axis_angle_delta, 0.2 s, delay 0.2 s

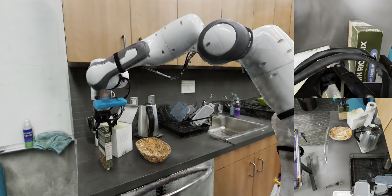R 645 269 276, 0 0 -100, 10 100 0, 62. Camera 24 541 523, 74 -66 -12, -67 -75 -3

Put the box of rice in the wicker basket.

position: 0.0 -0.1 0.1; rotation: -0.02 0.57 -0.82 0.3; gripper: 5.8
